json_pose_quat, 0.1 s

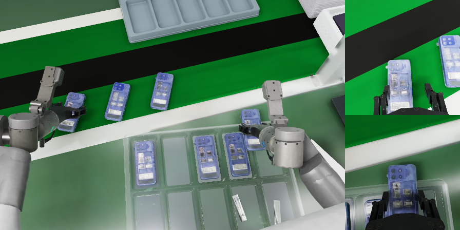R 408 -219 46, 53 -10 -84, -21 -98 -1, 54. L 595 288 59, 59 -25 -77, -39 -92 0, 65. Camera 132 96 886, 40 -10 -91, -25 -97 0
{"right": {"position": [0.408, -0.219, 0.046], "rotation": [0.024, 0.955, -0.101, 0.278], "gripper": 0.054}, "left": {"position": [0.595, 0.288, 0.059], "rotation": [0.067, 0.922, -0.187, 0.332], "gripper": 0.065}}

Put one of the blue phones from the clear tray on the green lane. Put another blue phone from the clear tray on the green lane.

{"right": {"position": [0.408, -0.219, 0.055], "rotation": [0.028, 0.955, -0.100, 0.279], "gripper": 0.045}, "left": {"position": [0.548, 0.250, 0.061], "rotation": [0.063, 0.924, -0.166, 0.338]}}
